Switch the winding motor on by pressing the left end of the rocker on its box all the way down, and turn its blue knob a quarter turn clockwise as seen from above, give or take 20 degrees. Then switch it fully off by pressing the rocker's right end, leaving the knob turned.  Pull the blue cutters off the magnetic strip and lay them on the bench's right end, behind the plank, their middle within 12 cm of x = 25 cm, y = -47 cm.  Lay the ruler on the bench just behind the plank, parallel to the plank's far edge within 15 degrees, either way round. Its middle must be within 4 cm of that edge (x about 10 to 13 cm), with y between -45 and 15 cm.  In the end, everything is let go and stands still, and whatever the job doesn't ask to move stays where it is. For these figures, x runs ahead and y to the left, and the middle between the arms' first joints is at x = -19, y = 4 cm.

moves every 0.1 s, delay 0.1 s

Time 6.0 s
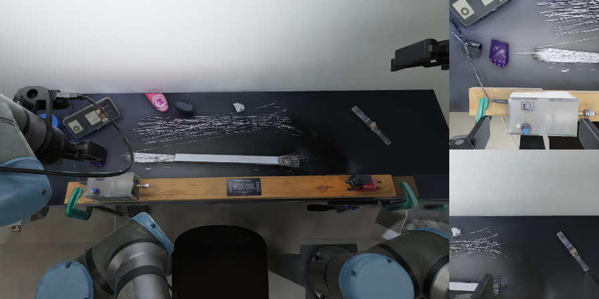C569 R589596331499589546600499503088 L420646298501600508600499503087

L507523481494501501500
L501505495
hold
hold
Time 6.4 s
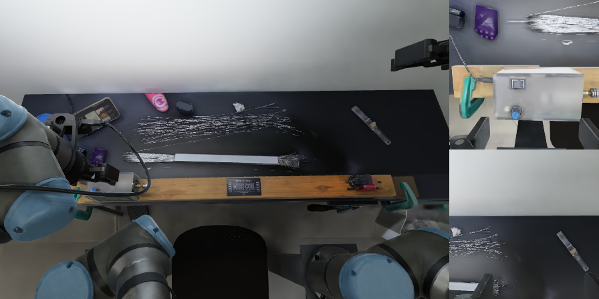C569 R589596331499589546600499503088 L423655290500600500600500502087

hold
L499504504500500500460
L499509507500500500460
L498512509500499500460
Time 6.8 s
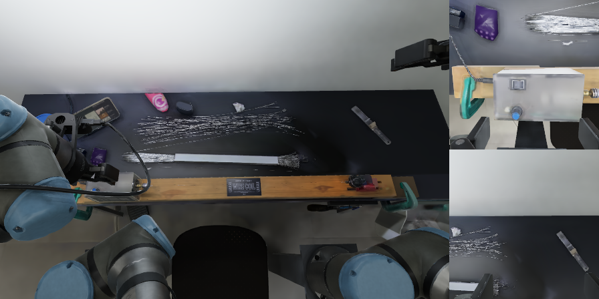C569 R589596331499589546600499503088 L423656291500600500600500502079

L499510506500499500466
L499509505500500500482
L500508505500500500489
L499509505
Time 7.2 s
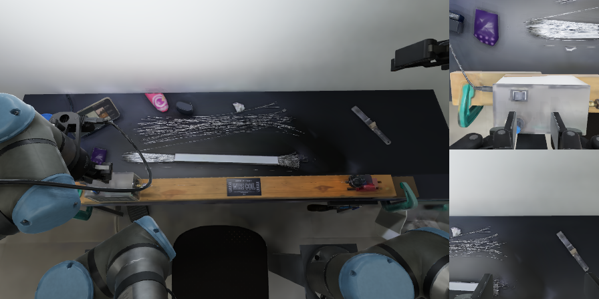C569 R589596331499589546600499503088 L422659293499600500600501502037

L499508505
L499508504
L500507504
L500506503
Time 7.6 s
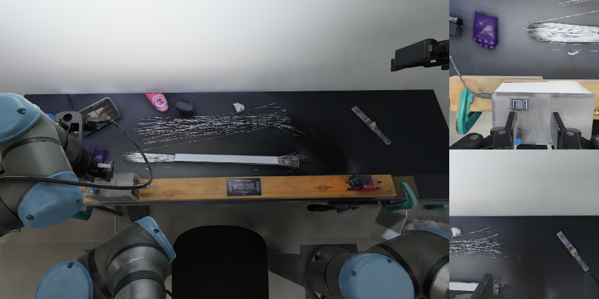C569 R589596331499589546600499503088 L422662295499600500600501503036

L500506503
L500505503
L500505503
L500503501
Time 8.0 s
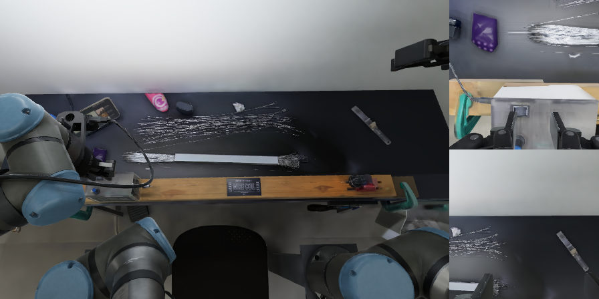C569 R589596331499589546600499503088 L422664296499600500600501503036

L500503500
L500503500
L500504500
L500504500
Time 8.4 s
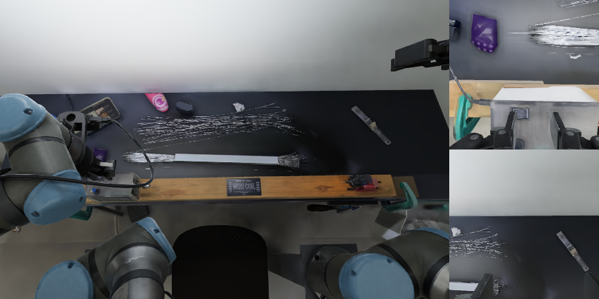C569 R589596331499589546600499503088 L422664297499600500600501503036

L500504500
L500504500
L500504500
L500503500
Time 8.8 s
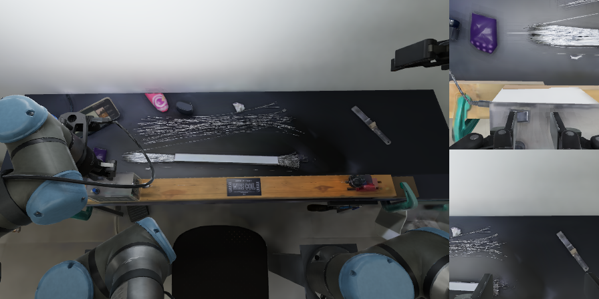C569 R589596331499589546600499503088 L422666297499600500600501503036

L500503500
L500504500
L500504500
L501504500
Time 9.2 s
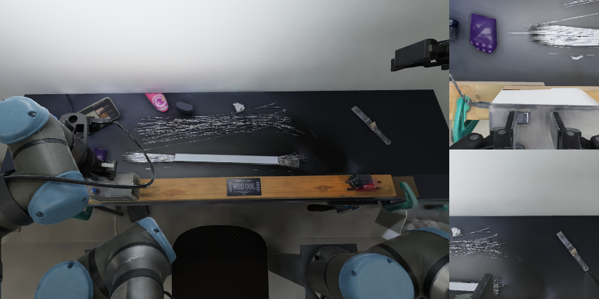C569 R589596331499589546600499503088 L422667297499600500600501503036

L501503500
L501503500
L500500500
L500500500
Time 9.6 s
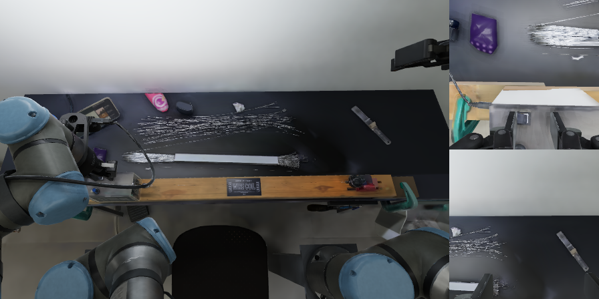C569 R589596331499589546600499503088 L421667297499600501600501503037

L501497498
L501494499
L500494500
L500496500
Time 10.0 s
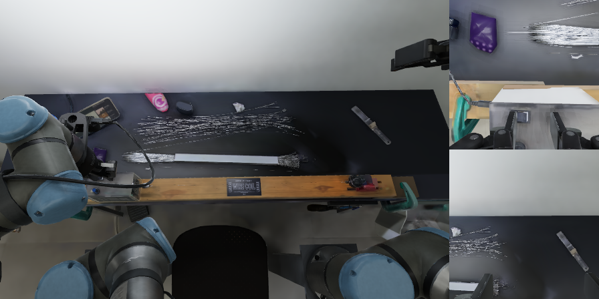C569 R589596331499589546600499503088 L422665297500600500600500503037

hold
L495500490
L488501472
L486502465
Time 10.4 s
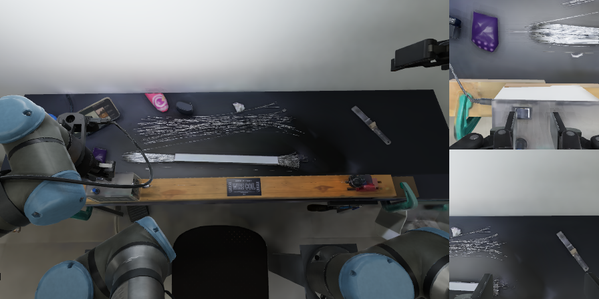C569 R589596331499589546600499503088 L420665295500600500600500503037

L492502477
L498501493
hold
hold
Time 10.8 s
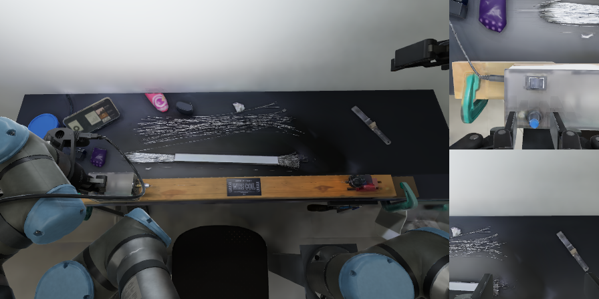C569 R589596331499589546600499503088 L418665287499600500600501503037

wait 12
L500500500500500500477
L500500500500500500477
L500500500500500500477
L500500500500500500494
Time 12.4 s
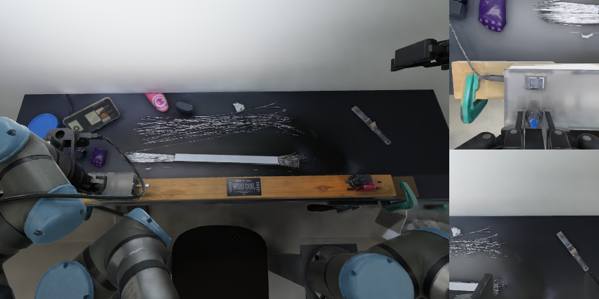C569 R589596331499589546600499503088 L418665287500600500600500503017

hold
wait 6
L500500500500520500500
L500500500500539500500
L500500500500553500500
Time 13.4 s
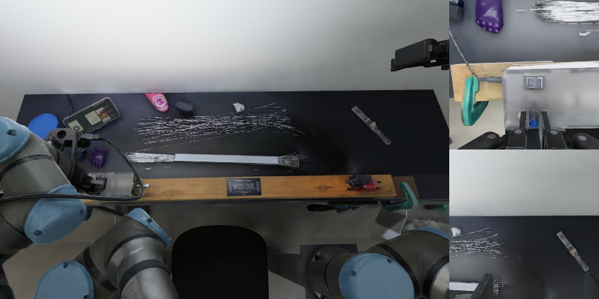C569 R589596331499589546600499503088 L418665287500600500599500490013

L500500500500553500500
L500500500500553500500
L500500500500553500500
L501500500500552500500
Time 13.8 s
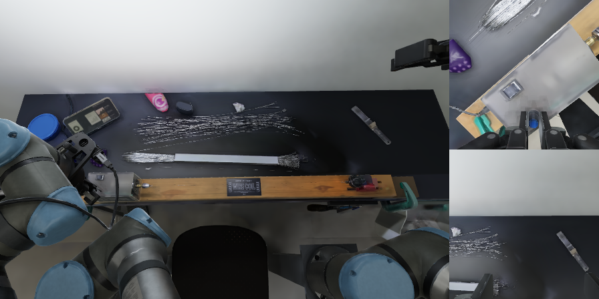C569 R589596331499589546600499503088 L418665287500600500571500430013

L501500500500552500500
L501500500500553500500
L500500500500553500500
L500500499500534500500
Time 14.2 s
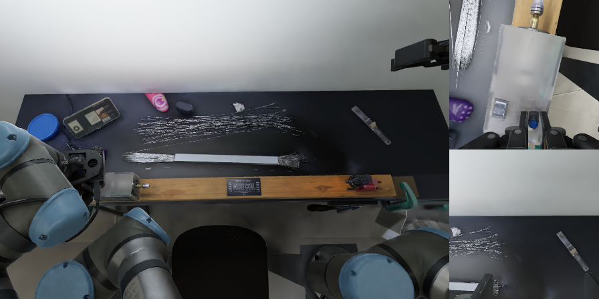C569 R589596331499589546600499503088 L418665288500600500513500401014

L500500499500514500500
hold
hold
hold
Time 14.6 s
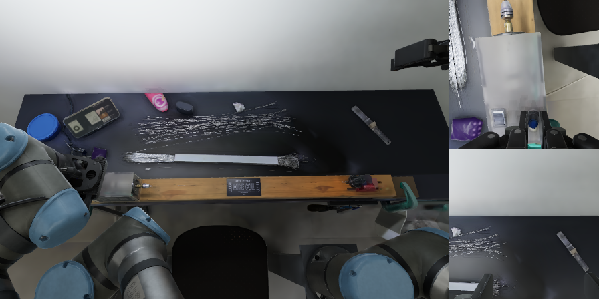C569 R589596331499589546600499503088 L418665288500600501492501400014

L500500499499500500540
L500500499499500500540
L500500499499500500540
L500499500500500500527
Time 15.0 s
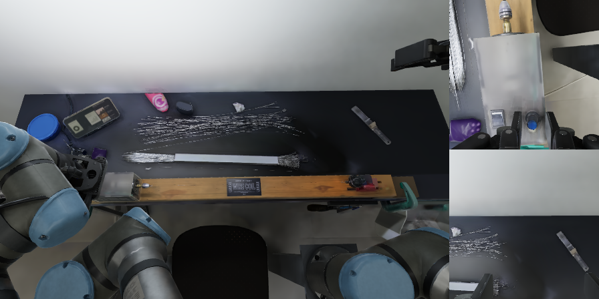C569 R589596331499589546600499503088 L418666287500600500492500400034

L500499501500500500514
hold
hold
hold
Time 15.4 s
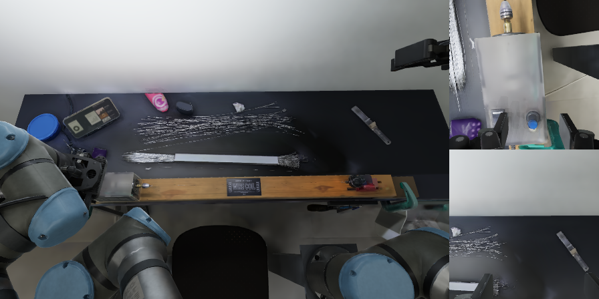C569 R589596331499589546600499503088 L418665288500600500492500400054

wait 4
L502500501500498500500
L504500502500497500500
L505500503500496500500
L505500503500496500500
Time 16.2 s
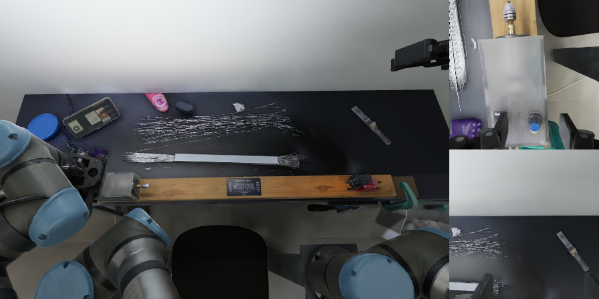C569 R589596331499589546600499503088 L419665288500600500494500400054

L504500503500496500500
L504500502500497500500
L502500502
L502501501
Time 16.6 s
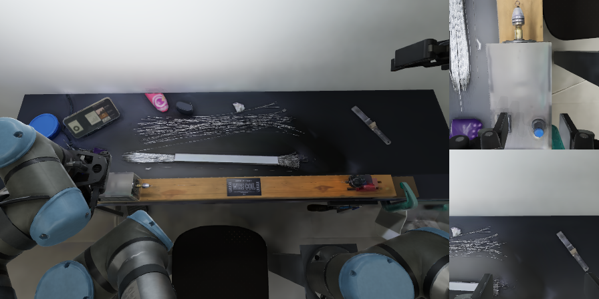C569 R589596331499589546600499503088 L420665289500600500499500400054

L501502501500499500500
L501503500
L501503500
L501503500
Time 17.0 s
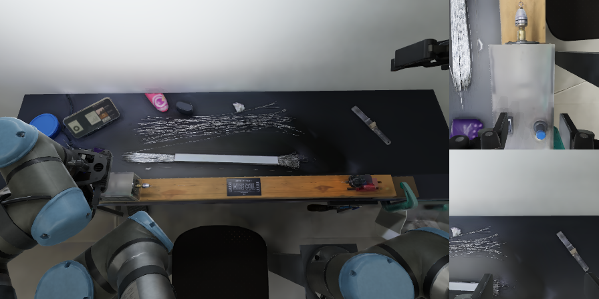C569 R589596331499589546600499503088 L420666290500600500500500400054

L502503500500499500500
L502504500
L502504500
L501504500500499500500
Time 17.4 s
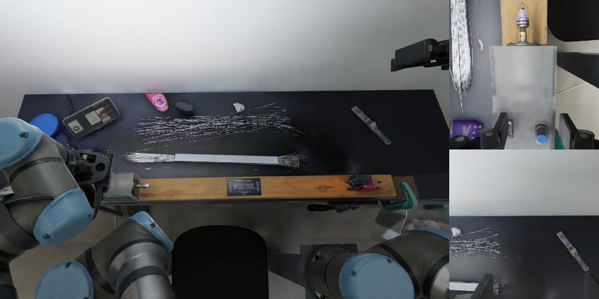C569 R589596331499589546600499503088 L421667290500600500500500400054

L501504500
L501504500
L501503500
L501503500500499500500
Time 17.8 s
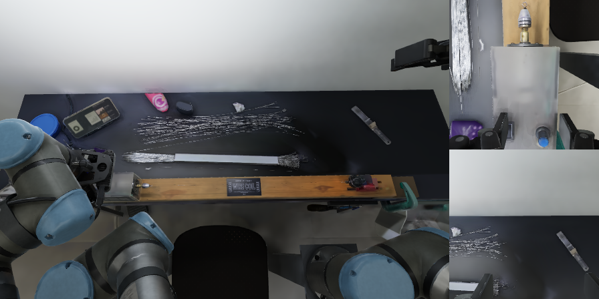C569 R589596331499589546600499503088 L421667290500600501501501400054

L501503499
L501503499
L500500500
hold
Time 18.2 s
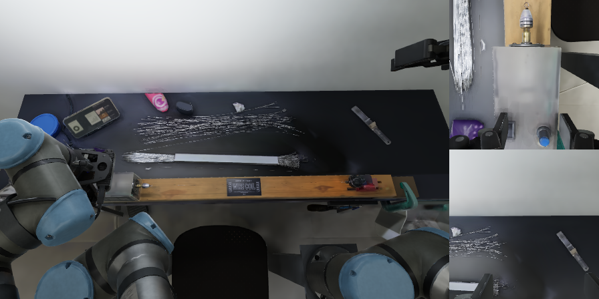C569 R589596331499589546600499503088 L421667291499600501502501400054

L498494498
L498495499
L498496499
hold
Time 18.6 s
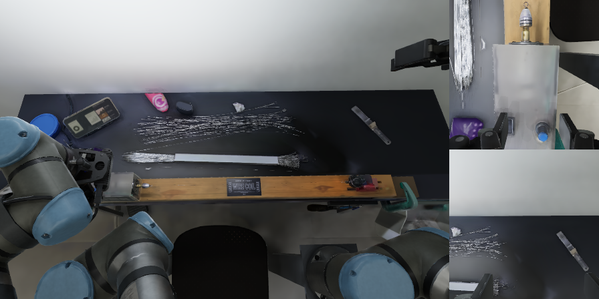C569 R589596331499589546600499503088 L421666290500600500502500400054

hold
L493486502
L480461504
L474450504
L483467502
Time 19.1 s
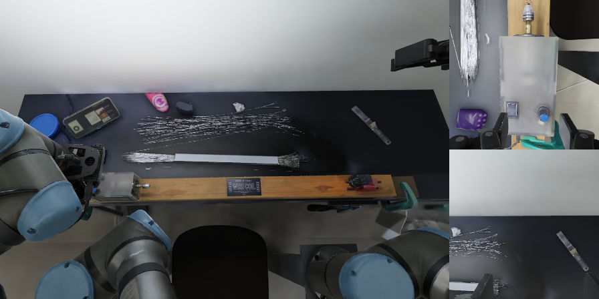C569 R589596331499589546600499503088 L417658291500600501502501400054

L495490500
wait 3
R501503502499499499500
R504510509498498497500
R509522519495495495500
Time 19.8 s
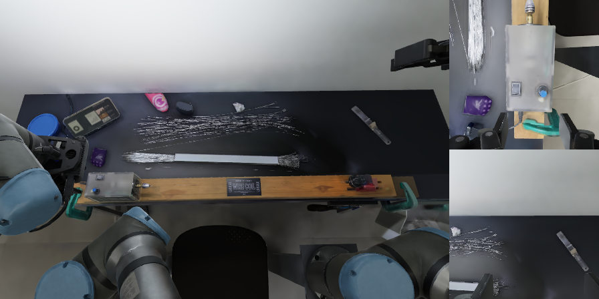C569 R589596332500589546600499504088 L414653291500600500502500400054

R514535528492493493500
R521549533489490491500
R528560536486488490500
R536571535485486491500
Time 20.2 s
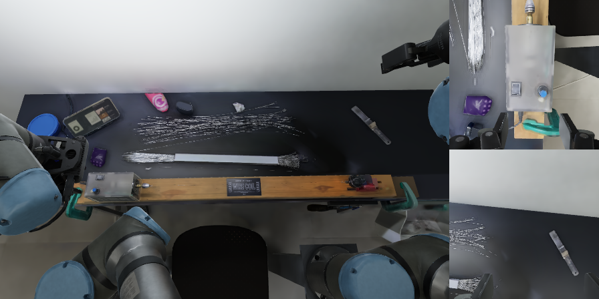C569 R595609341504593536599490514088 L414652291500600500502500400054

R542579532483486493500
R546585525483485495500
R549588517482485496500
R549588508484485499500
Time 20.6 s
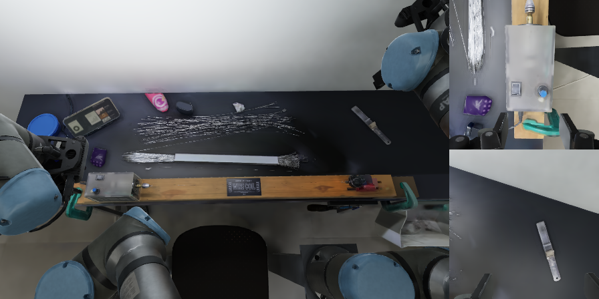C569 R610638352508598517593487534088 L414652291500600500502500400054

R547585500485486501500
R542578493487487502500
R536566490488489502500
R527551489491492502500
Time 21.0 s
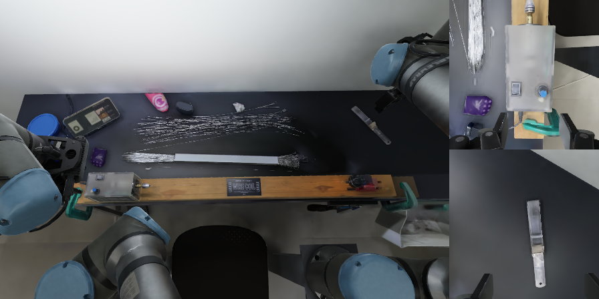C569 R626667352506600500586495552088 L414652291500600500502500400054

R517531493495496502500
R507513497
R501504499
hold
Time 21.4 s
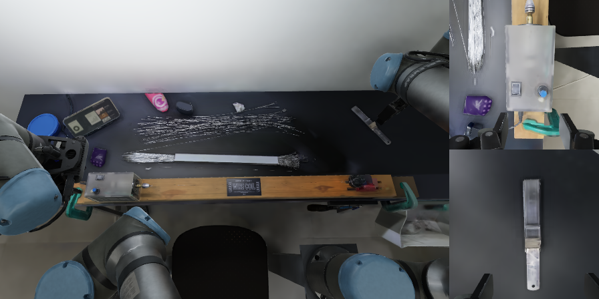C569 R632678350504600494583500556088 L414652291500600500502500400054

hold
hold
R499506501500499501465
R498512502501499501465
R498517503502499502465
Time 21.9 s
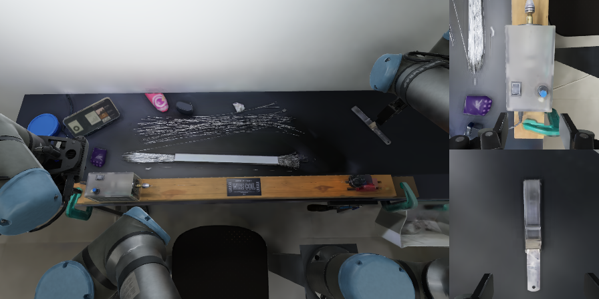C569 R632679350504600495582500557079 L414652291500600500502500400054

R499515502502500501482
R499514502502499501500
R499513501
R499513501501499501500
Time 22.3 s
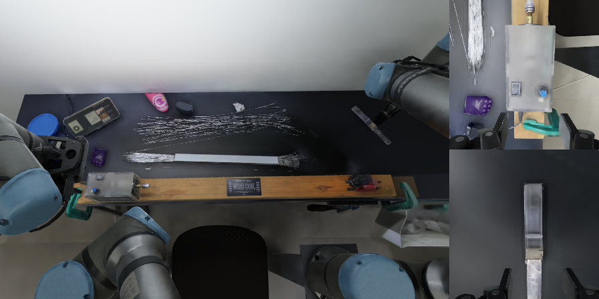C569 R631684351502600497582500557052 L414652291500600500502500400054

R499512501
R499511501501500501500
R499510501
R499509501501500501500
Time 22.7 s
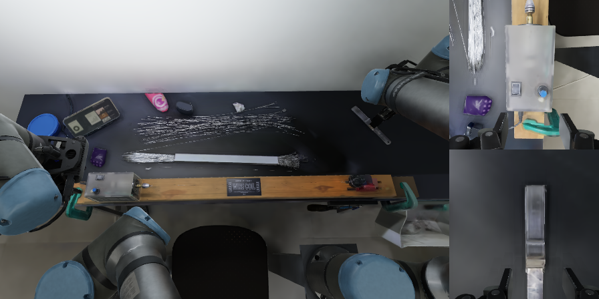C569 R631689352501600498582500558052 L414652291500600500502500400054

R500508500
R500507500
R500506500501500500500
R500504500
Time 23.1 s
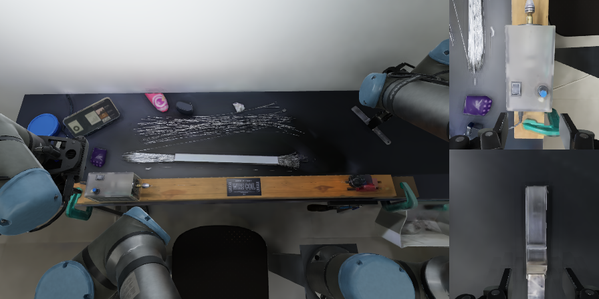C569 R630691352501600499582500558052 L414652291500600500502500400054

R500504500
R500504500
R500505500
R500504500
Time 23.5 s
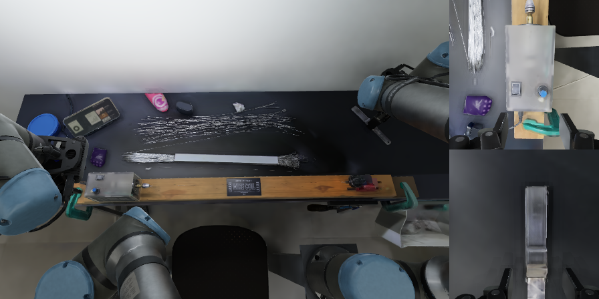C569 R630693352501600500582500558052 L414652291500600500502500400054

R500504500
R500503500
R500503500
R500503500
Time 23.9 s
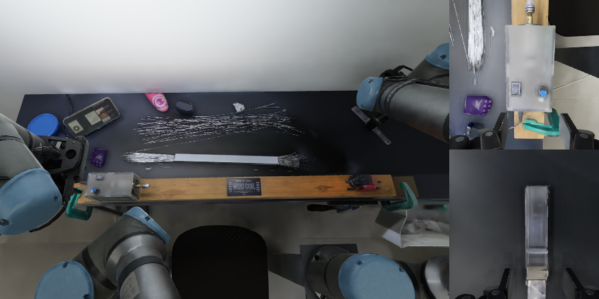C569 R630694352501600500582500558052 L414652291500600500502500400054

R500504500
R500503500
R500503500
R500503500
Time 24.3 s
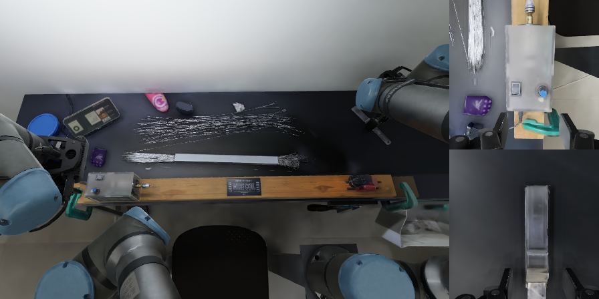C569 R630695352501600500582500558052 L414652291500600500502500400054

R500504500
R500503500
R500503500
R500502500
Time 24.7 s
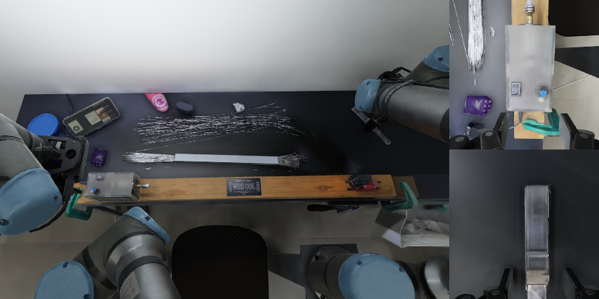C569 R630696352501600500582500558052 L414652291500600500502500400054

hold
hold
hold
hold
R500501500500500501460
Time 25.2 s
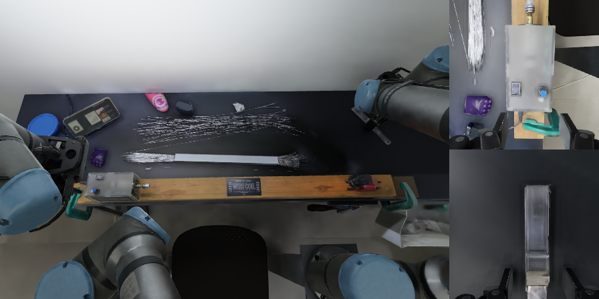C569 R630696352501600500582500558052 L414652291500600500502500400054

R500500500500500501460
R500500500500500500460
R500500500500500500464
R500500500500500500476
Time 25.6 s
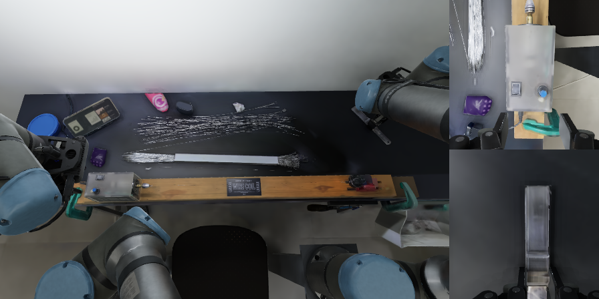C569 R630696352500600500582500558024 L414652291500600500502500400054

R499497499500500500477
R499497499500500500477
R500497499
hold
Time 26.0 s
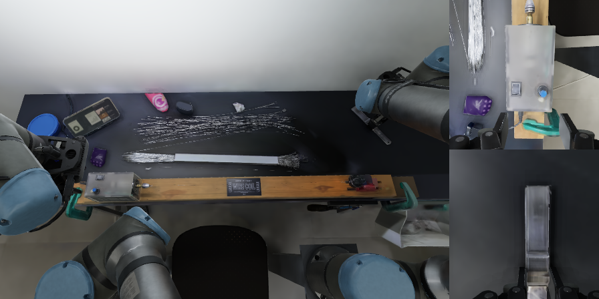C569 R630696352500600500582500558024 L414652291500600500502500400054

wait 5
R500494500
R500488500
R500485500
R500485500
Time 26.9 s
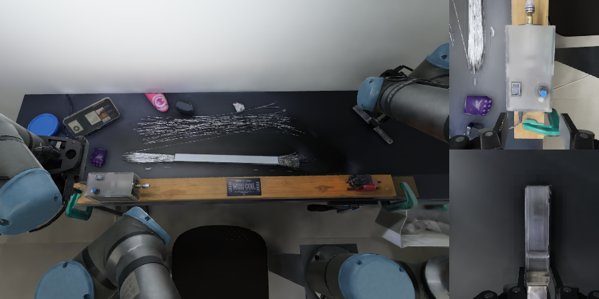C569 R630693352500600500582500558024 L414652291500600500502500400054

R500484500
R500488500
R500494500
hold
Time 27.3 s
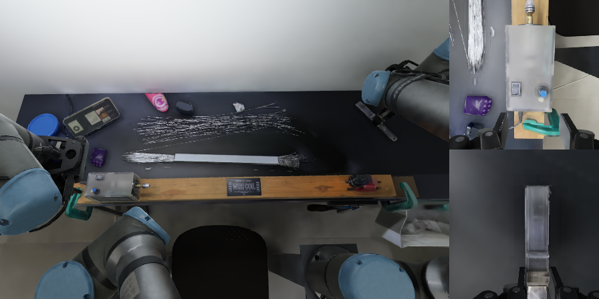C569 R630688352500600500582500558024 L414652291500600500502500400054

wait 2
R495501497498496501490
R481501489495488502490
R462502476489476504490
R447501462485466506490
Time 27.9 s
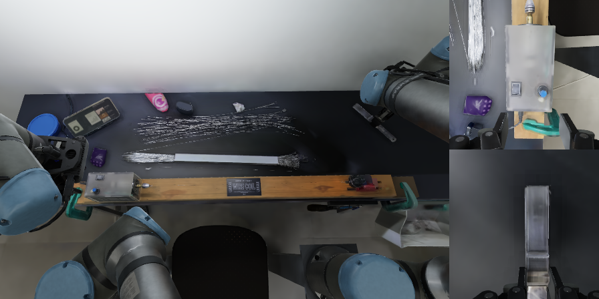C569 R626688350499600496576504565024 L414652291500600500502500400054

R440500450481458508490
R441497442480456510490
R447494440480457511490
R458492443482462510490
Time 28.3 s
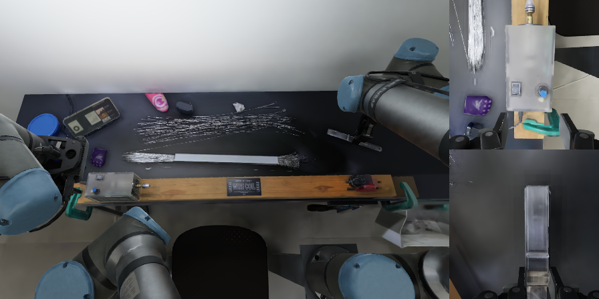C569 R606688332497596472534528590024 L414652291500600500502500400054

R469492453485469509490
R482494469490480506490
R492497486495491503490
R498499496
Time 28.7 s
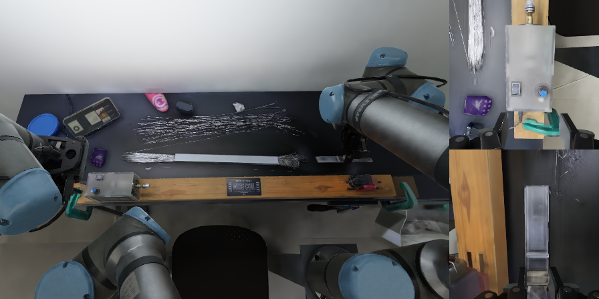C569 R596685317501589455499545589024 L414652291500600500502500400054

hold
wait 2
R500504497
R500507496
R500508496
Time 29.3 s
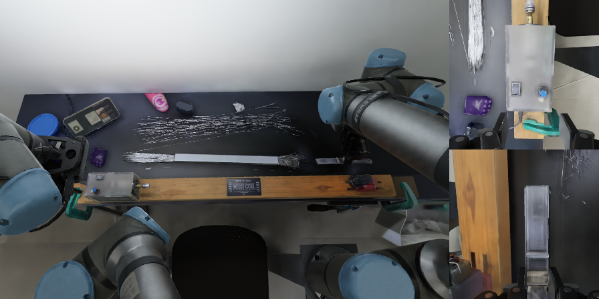C569 R596685316501589455498545589024 L414652291500600500502500400054

R500507497
R500507497
R499507497
R499506498
